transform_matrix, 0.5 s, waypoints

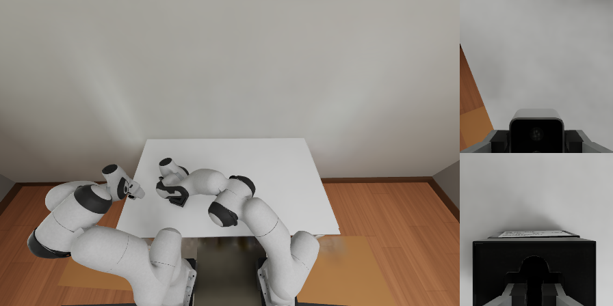R 431 313 76, -15 -6 -99, -35 -93 11, 12. L 408 579 103, 0 0 -100, -35 -94 0, 42. Camera -104 16 1154, 62 -3 -78, -2 -100 2
right matrix: 0.923 -0.353 -0.153 0.431 -0.365 -0.929 -0.062 0.313 -0.120 0.113 -0.986 0.076; gripper: 0.012
left matrix: 0.936 -0.351 0.002 0.408 -0.351 -0.936 -0.002 0.579 0.003 0.001 -1.000 0.103; gripper: 0.042

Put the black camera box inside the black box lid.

right matrix: 0.934 -0.356 -0.039 0.426 -0.357 -0.934 -0.021 0.308 -0.029 0.033 -0.999 0.061; gripper: 0.021
left matrix: 0.936 -0.352 0.002 0.408 -0.352 -0.936 -0.002 0.579 0.002 0.001 -1.000 0.103; gripper: 0.038
